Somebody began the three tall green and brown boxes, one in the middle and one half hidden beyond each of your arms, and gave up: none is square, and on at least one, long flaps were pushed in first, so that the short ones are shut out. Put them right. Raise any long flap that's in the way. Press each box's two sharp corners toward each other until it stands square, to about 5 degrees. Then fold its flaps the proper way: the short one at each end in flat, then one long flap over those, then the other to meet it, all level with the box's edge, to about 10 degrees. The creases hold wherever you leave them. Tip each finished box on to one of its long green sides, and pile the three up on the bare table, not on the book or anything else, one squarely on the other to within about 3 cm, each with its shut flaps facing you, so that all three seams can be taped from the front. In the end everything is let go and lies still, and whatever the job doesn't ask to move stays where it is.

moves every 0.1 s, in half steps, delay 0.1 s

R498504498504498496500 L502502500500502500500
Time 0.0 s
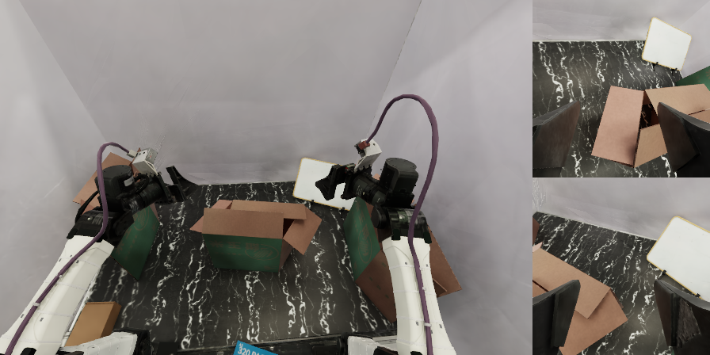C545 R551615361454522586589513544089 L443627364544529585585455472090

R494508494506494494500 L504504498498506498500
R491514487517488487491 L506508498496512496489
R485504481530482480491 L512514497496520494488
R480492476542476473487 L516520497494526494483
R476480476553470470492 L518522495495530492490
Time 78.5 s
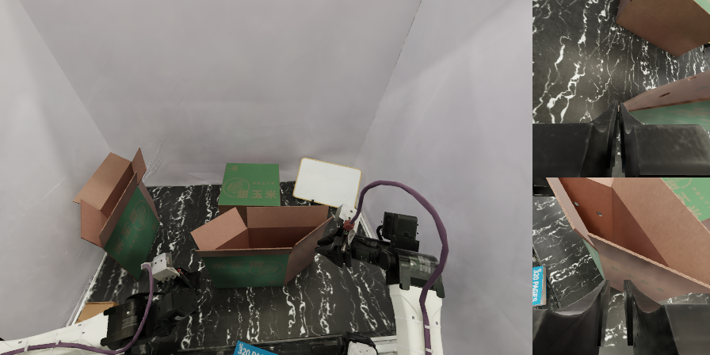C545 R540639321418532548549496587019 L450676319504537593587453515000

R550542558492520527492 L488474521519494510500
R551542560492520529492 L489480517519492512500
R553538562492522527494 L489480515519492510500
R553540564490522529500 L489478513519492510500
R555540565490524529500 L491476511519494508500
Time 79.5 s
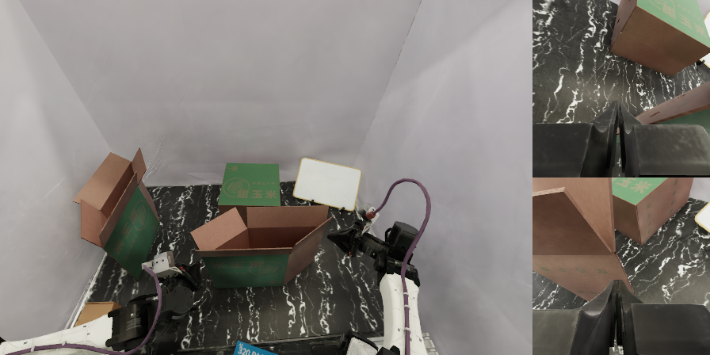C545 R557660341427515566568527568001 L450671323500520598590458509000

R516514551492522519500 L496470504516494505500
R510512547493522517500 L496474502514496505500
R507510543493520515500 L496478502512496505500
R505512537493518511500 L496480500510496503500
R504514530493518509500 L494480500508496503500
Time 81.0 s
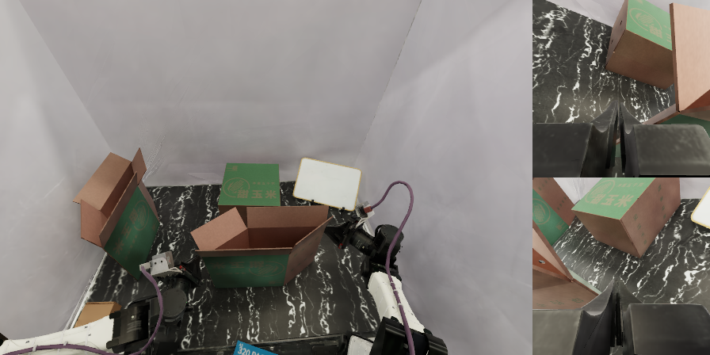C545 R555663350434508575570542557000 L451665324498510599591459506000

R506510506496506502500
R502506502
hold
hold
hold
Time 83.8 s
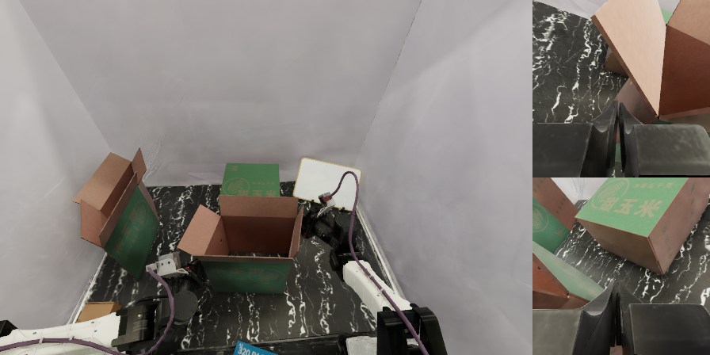C545 R525665359434513574571543555000 L454663323497510599593464506000

R470474524506506500500 L506486502503498490500
R476474522506506502500 L506486502503500490500
R478478522506504502500 L506490506503500490500
R480486521506504502500 L503498508501500492500
R484484519506502502500 L503500508500500494500
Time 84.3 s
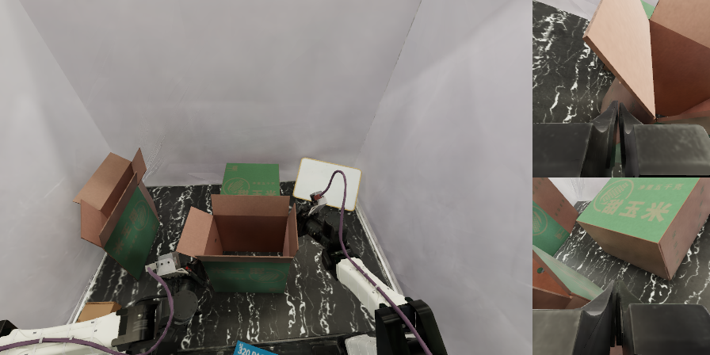C545 R522665361437513576573543553000 L455662323497510599592461506000

R486492519 L501510508
R489496517 L499516510
R489500517 L497522510
R493500517 L494528506
R497494518506496500500 L490532503498504506500
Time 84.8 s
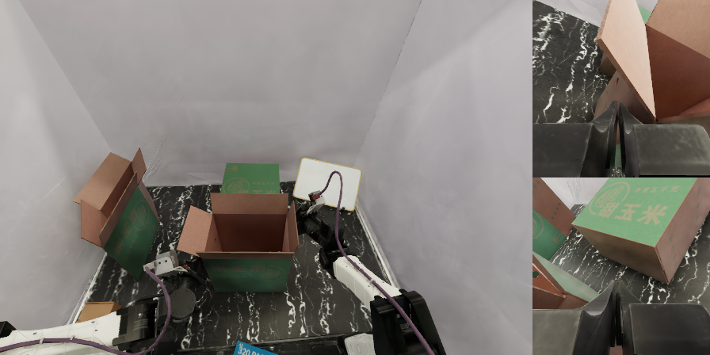C545 R521667363438514577574543552000 L455661324496509600590458507000

R499484516508496501500 L492526501498504506500
R501474514510498501500 L490522499498504506500
R505470514512498501500 L492520497498504506500
R505468514512498501500 L492522497497504508500
R505468514512498501500 L494524500497502508500
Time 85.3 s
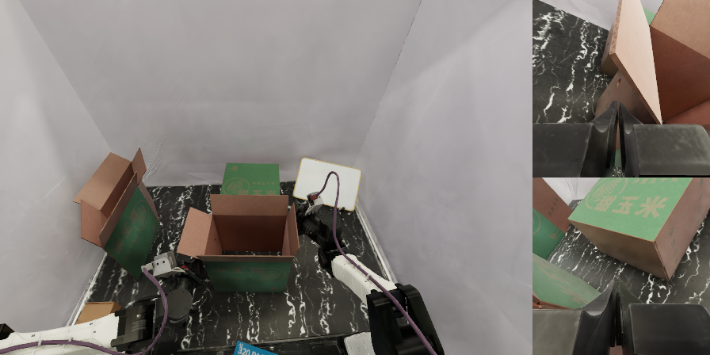C545 R520669363437515576573544552000 L454661324497508600590456507000

R503470514512498501500 L496526500497502510500
R503470514510498501500 L496526500497502510500
R503470514510498501500 L496526500497502510500
R503470512510498501500 L498522500497502510500
R503478510508500501500 L500510500498502506500
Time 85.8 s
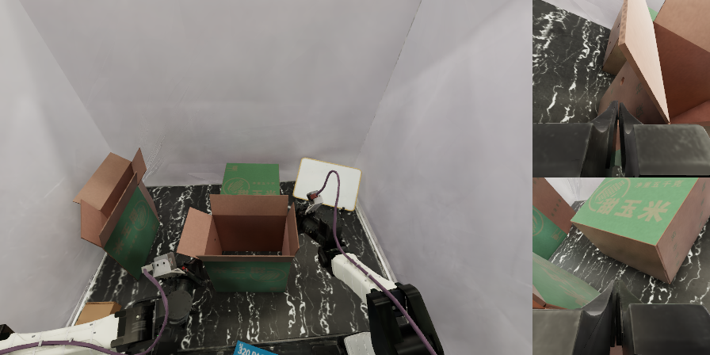C545 R520667365436512576572543554000 L453664324497509600591459507000

R504492504 L502504502
hold
hold
R502504500
R502504500
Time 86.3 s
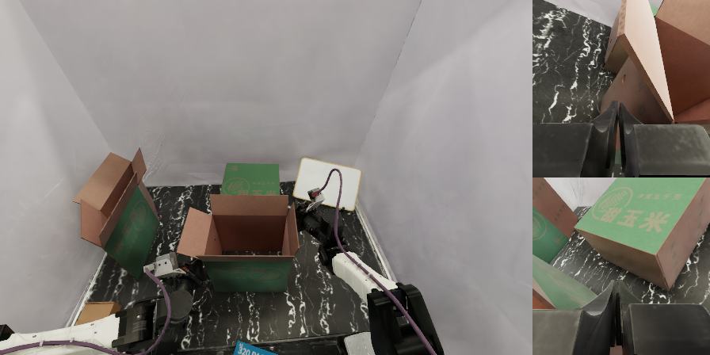C545 R520665365436510576572542555000 L453665324497510599592460506000

R500504500
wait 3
R506502502 L492504495498500500500
R510500503500498498500 L485510491496500500500
R518496497500492494500 L475524484484498497500
R523490492503486492500 L468536477476496494500
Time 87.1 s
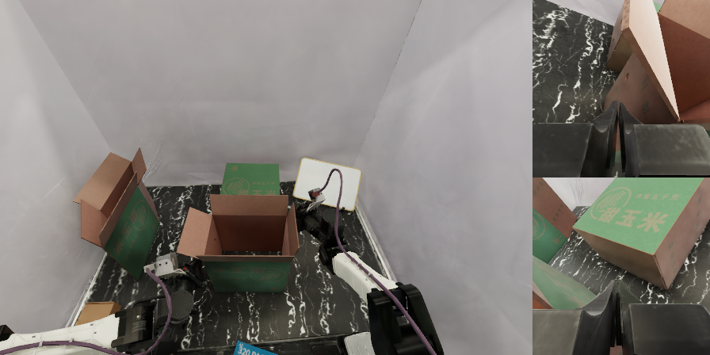C545 R522665366436511576572541555000 L451667323497512599592462507000

R522482482503478486500 L471538482469504490500
R518478469503472484500 L475530490469510486500
R514470455503466482500 L479520506477524482500
R513464443504464480500 L493508517487538481500
R511458435506462480500 L506506523499554486500
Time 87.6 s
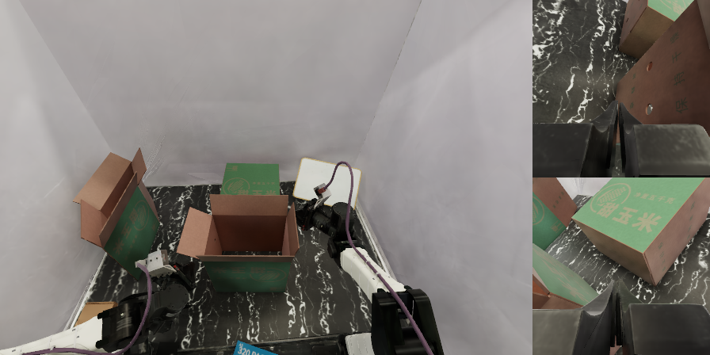C545 R528661364429514569569533565000 L443672324500527596589457512000

R509460431504462480500 L524500526509566491500
R508468426501462482500 L540482525517574491500
R506476426497464482500 L550466522523580490500
R500482428497464482500 L559446515527584488500
R497484432497464482500 L563434509531588486500
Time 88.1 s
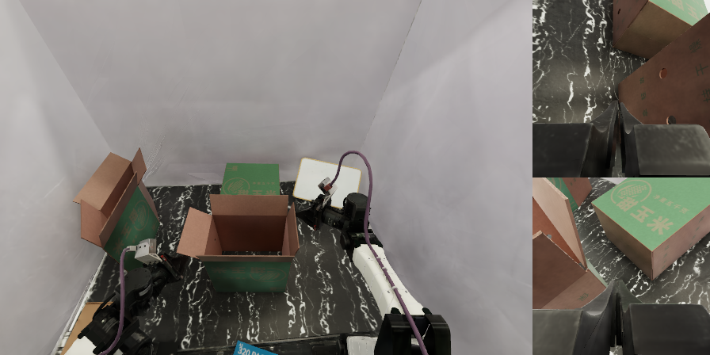C545 R531653357419519556559520578000 L438675331524526593587451491000

R493490433497462482500 L566426503533588487500
R493492435495462484500 L564422501535588489500
R491496435495464484500 L562410497537586489500
R491504437491464483500 L557394494543582489500
R491508433489464485500 L550376496547578490500
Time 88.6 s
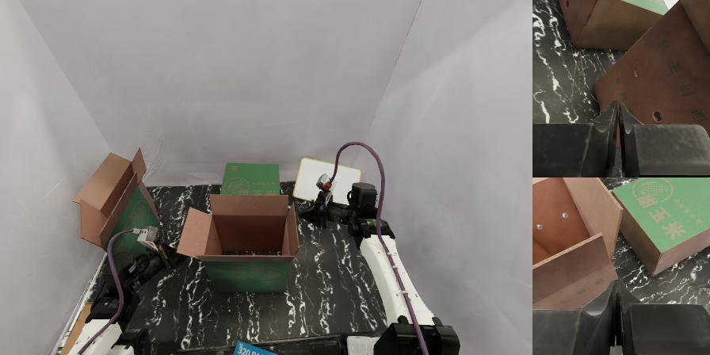C545 R531646350413527542545507589000 L443672335560519577571443459000

R489504431489464485500 L544366495551576490500
R488500425489464485500 L539370493551572494500
R486496419489464487500 L533382489544566495500
R484492417489464487500 L529392484538558505500
R485492415489466489500 L523400482533548513500
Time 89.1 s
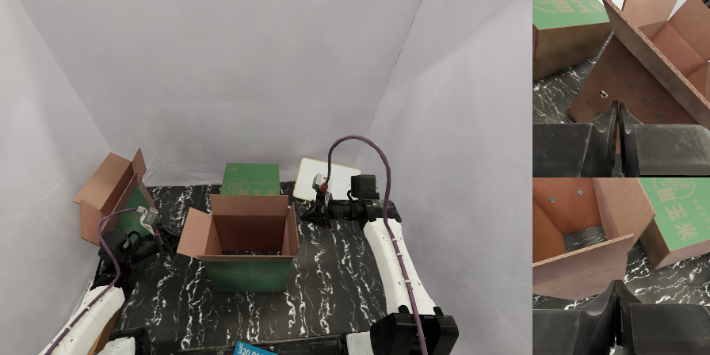C545 R532643345412538528530498595000 L448657338585503553547449428000

R480492420487470491500 L527404482528540526500
R474492426487474493500 L532420480521536536500
R459492439484482497500 L544446481513532539500
R450490452482488499500 L556472476507530541500
R439494463482494499500 L560500475501526540500
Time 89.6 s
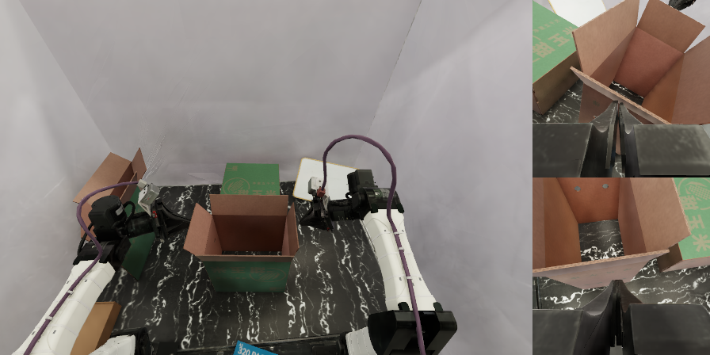C545 R528640338411542516516495599000 L454637338593512535537472412000

R434490473484500499500 L560508479503520542500
R439494479488502499500 L556512482505516542500
R447498480488504499500 L553512486507514541500
R459508481488506499500 L547516490509512537500
R463516483486506499500 L543520493509512535500
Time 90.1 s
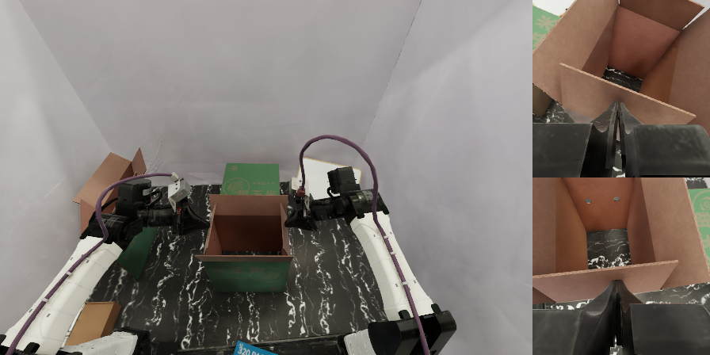C545 R517639337411544513513496599000 L466639336591533523530482406000

R467522483488506501500 L537522495510508529500
R469522482488504501500 L532520497508506523500
R479518482490504499500 L520510498509504515500
R481516482490504499500 L516502501508502507500
R481518480492504499500 L514498503508500503500
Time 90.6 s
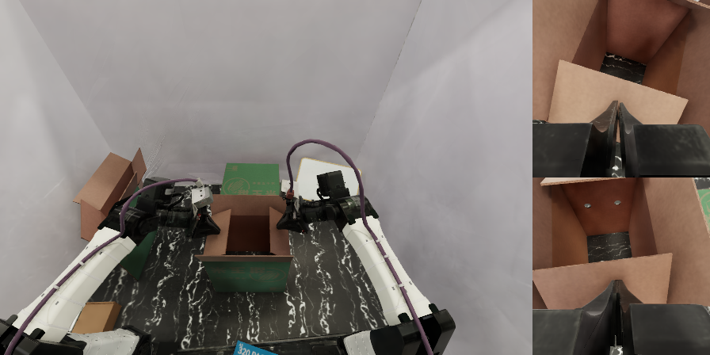C545 R512642337411544514514498599000 L471645335587546520528488405000

R484520479490502499500 L516496501508502501500
R486520479490502499500 L518500499506502498500
R488518479490502499500 L518502499506502498500
R486522479490502499500 L520506500504502496500
R488518477490502499500 L518502499504502496500
